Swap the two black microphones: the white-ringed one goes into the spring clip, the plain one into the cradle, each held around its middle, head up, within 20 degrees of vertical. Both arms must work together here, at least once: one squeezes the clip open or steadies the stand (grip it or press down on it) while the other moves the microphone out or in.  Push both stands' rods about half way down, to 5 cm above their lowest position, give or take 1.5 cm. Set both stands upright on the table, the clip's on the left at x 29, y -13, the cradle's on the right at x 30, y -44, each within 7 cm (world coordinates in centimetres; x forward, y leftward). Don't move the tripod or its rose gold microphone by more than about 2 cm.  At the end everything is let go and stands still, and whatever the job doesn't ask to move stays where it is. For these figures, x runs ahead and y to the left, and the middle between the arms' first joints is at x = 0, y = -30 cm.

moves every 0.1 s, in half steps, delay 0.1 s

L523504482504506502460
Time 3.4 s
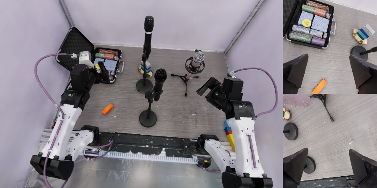C562 R585682340502570571582540459086 L448669368506541591598479503088

L543508462508512501460
L562510445512516501464
L559502441518514501490
L554500445518508501494
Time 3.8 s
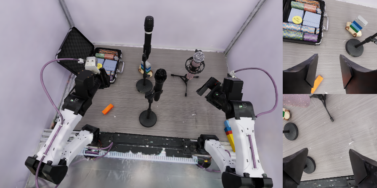C562 R585682340502570571582540459086 L457672361516539591598480491044

L531500465514500501500
L530496469516498499500
L530494469518496499500
L545498458520502498500
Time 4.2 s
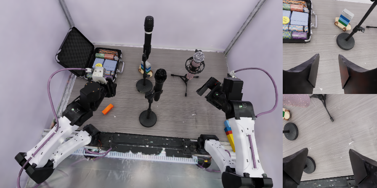C562 R585682340502570571582540459086 L466674352525534591596483480041

L534492469518500497500
L526486474519494492500
L526488476519492492500
L545492460519500492500
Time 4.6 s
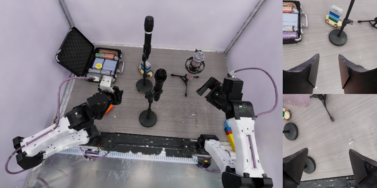C562 R585682340502570571582540459086 L475676344533528590594487470041

L534490471515498493500
L530490475515494493500
L534492473515494493500
L551498458518500495500
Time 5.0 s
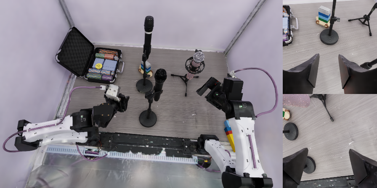C562 R585682340502570571582540459086 L483676337540522589592489462041

L541496467514500495500
L538494471515498493500
L538490471515498493500
L551496458518504495500
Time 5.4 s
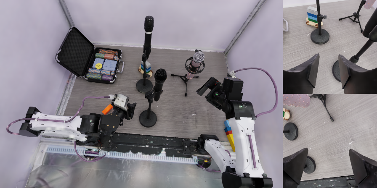C562 R585682340502570571582540459086 L492678329546516587589492455041

L543494464514504497500
L536492473512500495500
L527486482509498493500
L526486480509500493500
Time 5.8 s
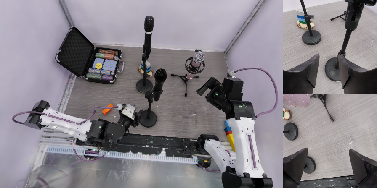C562 R585682340502570571582540459086 L500680322552511585586497449041

L522492480508502495500
L519494484508500497500
L513492489506500496500
L511494491
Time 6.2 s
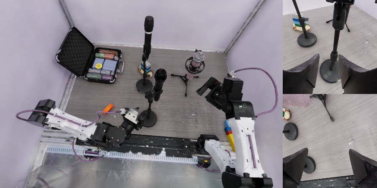C562 R585682340502570571582540459086 L505680319554508584584497446041

L509496493504500500500
L509496493
L511498491504500502500
L507498493
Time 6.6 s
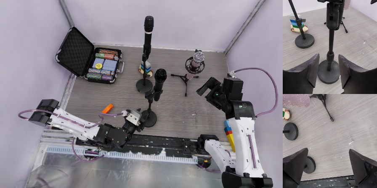C562 R585682340502570571582540459086 L507680317555506583583497445041

L504496496
L500494500
L498496502
hold
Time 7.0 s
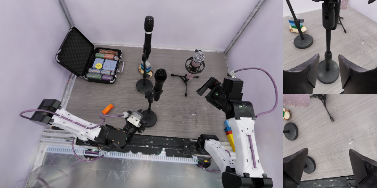C562 R585682340502570571582540459086 L508680316556505583583498444041

hold
hold
hold
hold
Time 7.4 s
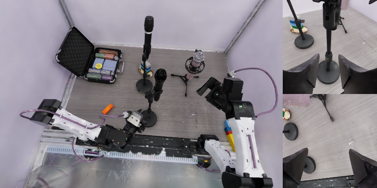C562 R585682340502570571582540459086 L507680316555505583583498445041

hold
L509498511
L516498523
L527498534
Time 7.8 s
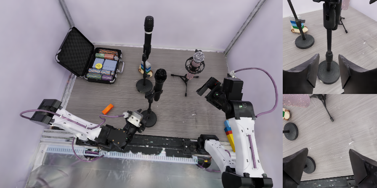C562 R585682340502570571582540459086 L507680317554505584584499446041

L531494540
L537488533500506496500
L532482517500508494500
L531476514499508492500
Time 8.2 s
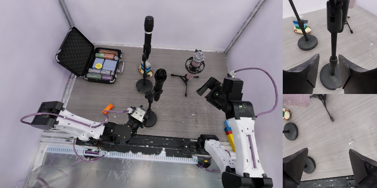C562 R585682340502570571582540459086 L509683323552507585585503448041

L531472514499508490500
L530472518499506490500
L527472516499506490500
L527472514497506490500
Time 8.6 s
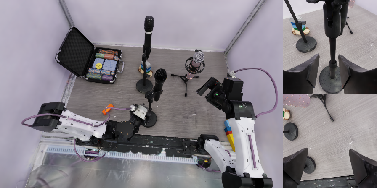C562 R585682340502570571582540459086 L511684326553507585585503447041

L527470514497506490500
L527472514497504490500
L523476508499504490500
L518480505499504492500
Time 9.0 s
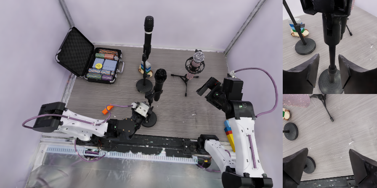C562 R585682340502570571582540459086 L513683328553507584584503446041

L514476501499504490500
L512474503499502490500
L510474503499502490500
L510474503499502490500
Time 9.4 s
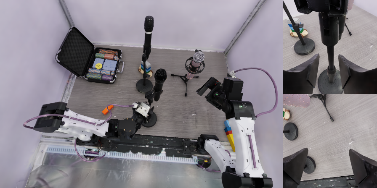C562 R585682340502570571582540459086 L514683328554507584584503446041

L510476501499502492500
L508482501500502494500
L504490500
hold
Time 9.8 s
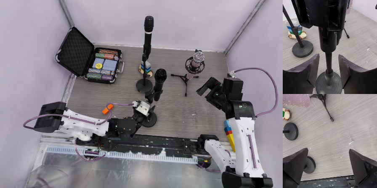C562 R585682340502570571582540459086 L516680328555505583584500445041

hold
hold
R500500500500500500460 L500500502498500498460
R500500500500500500460 L500500504498500498460
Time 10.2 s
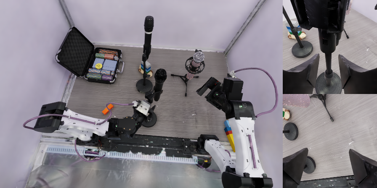C562 R585682340502570571582540459080 L516680328555505583583500445034

R500500500500500500460 L500500502498500498473
R500500500500500500482 L500500502500500500490
R500500500500500500487 L498500502500500500490
L498500502500500500490
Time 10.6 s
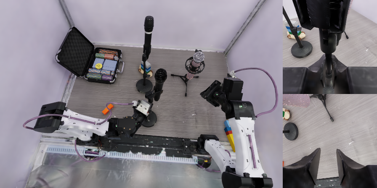C562 R585682340502570571582540459033 L516680329555505583583499445011

L500492502500500496490
L500484500499500492490
L502468500499500488490
L502452500499500484490
L502436500501500482490
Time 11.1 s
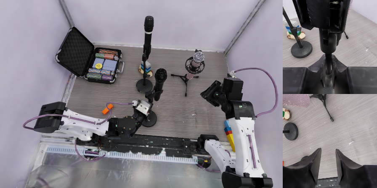C562 R585682340502570571582540459031 L516680329555505583583499444011

L502420500501498482490
L502408500500498480490
L502396500500498476490
L500390500500498472490
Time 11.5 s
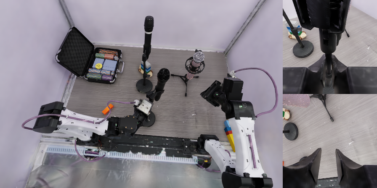C562 R585682340502570571582540459031 L516679329556508583583503444011

L500388500499498468490
R477498510505500494500 L477392518501496466490
R451496520509500489500 L455396536501492466490
R454496522511502487500 L453406538501492468490
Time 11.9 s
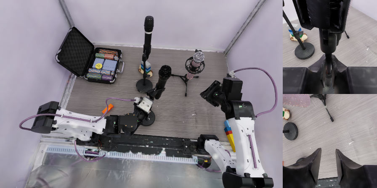C562 R583682340501570571583539461031 L515674330556509583583503444011

R455492534517510485500 L445418541502492470490
R459490543523518482500 L451434536504494474490
R442486549526518480500 L447444540504496476490
R459484543525518484500 L458448530504496476490
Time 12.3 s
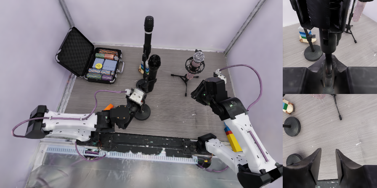C562 R571683342502567574589533468031 L506669337551507586586501449011

R464480547527522484500 L456458530504498478490
R460474549529522484500 L456466530505500482490
R440466551533518481500 L451470536507500481490
R454464546531516487500 L460464529506498479490
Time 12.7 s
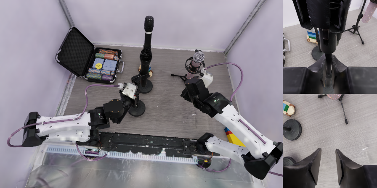C562 R562686347510563577592524468031 L498669344548509587588501452011

R454450550535518489500 L462460527508500479490
R450440550539516491500 L466458529508502479490
R428440554539514487500 L455456538510500479490
R441448545533512491500 L464450529512498479490
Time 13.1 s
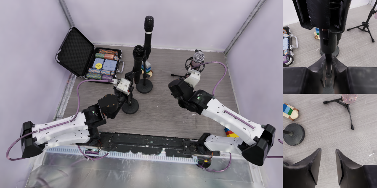C562 R553686352517555581593517469031 L490672350544513589589503455011

R445450545533512491500 L468452527512500479490
R443446545535512491500 L470454529512504481490
R426444548537510487500 L461454537514504481490
R439450541531510489500 L467446533516500481490
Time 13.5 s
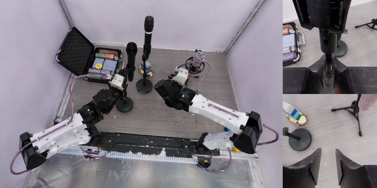C562 R542685357521546586595512470031 L481675355540517590591503459011

R443450539531510489500 L472440530520502480490
R441446539531510487500 L479432532522506478490
R425444544533508483500 L471426540526506476490
R438452533529508486500 L473420536528502478490
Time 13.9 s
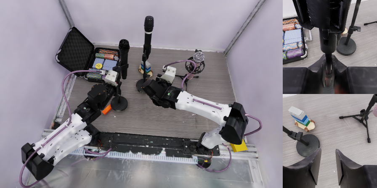C562 R532684363525537590595509470031 L473678361536522591593501462011

R442456533529508484500 L477420536530504479490
R440450533529508482500 L483418540533506481490
R427446538531508481500 L478418546533506483490
R438452529527506484500 L478414544535502485490
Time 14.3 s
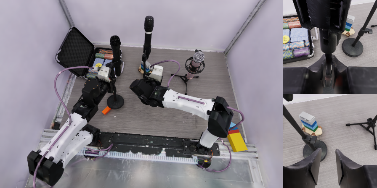C562 R521684368527527592596502471031 L465679366534523591594497466011

R450456522525506486500 L494412531535506487490
R459450519523508488500 L513412517535510489490
R459450519523508492500 L517412513535508489490
R461456517519508492500 L517412513535506489490
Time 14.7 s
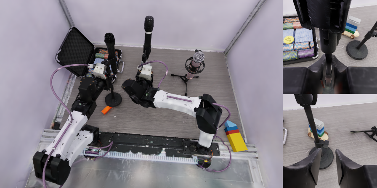C562 R513683372528517594596496472031 L461679369533522592594496467011

R469458513518508495500 L515412513535506489490
R475458508516508497500 L513412513535504489490
R476458506514506499500 L513412513535504489490
R476460504512506499500 L509414513535502489490
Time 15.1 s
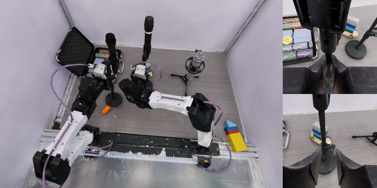C562 R509682375529511595595493471031 L462679369534522591594496466011

R476464504510506499500 L507414515535500491490
R476468504510506499500 L505418514533500491490
R482470501508506501500 L503426512529500492490
R488470499508504503500 L501436510525498492490
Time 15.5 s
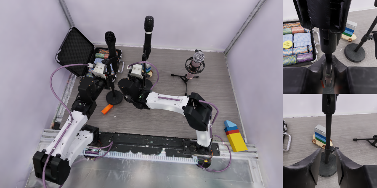C562 R506681376530507595595491471031 L463676370535517592594496465011

R492470497506504503500 L499444508522498494490
R494472497506504505500 L500454506518498495490
R496478494504504504500 L498462504514498497490
R496480494 L498470504510498497490
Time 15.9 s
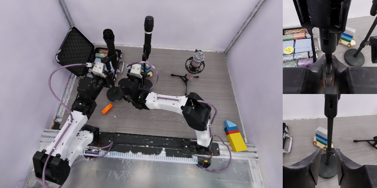C562 R505679376530505595595492470031 L463672371536511593593496464011

R496484494 L498478502508498497490
R496486496 L498484502506498498490
R498494500 L498488502
L498490502
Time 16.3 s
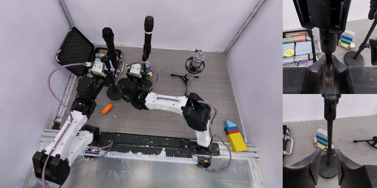C562 R505677376532504595595494469031 L463670371536509593593497464011

L498490502
L500490500
L500490500
L500490500
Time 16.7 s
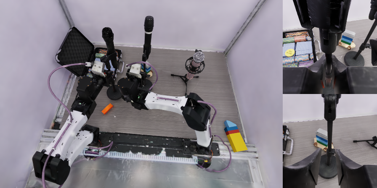C562 R504677376532504595595494468031 L463670371535509593594496465011

L500490500
R505500514 L500490500
R510498527 L500490500
R518498543 L500492500
R518498553 L500492500
R519498555 L502492500
R509498541 L502494500
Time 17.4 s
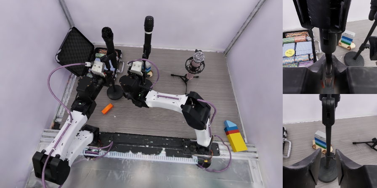C562 R507677380533504594594493467031 L463670371535508593594496465011

R503498532 L500494502
R500498528 L500494502
R502498530 L500494502
R505498532 L502494502
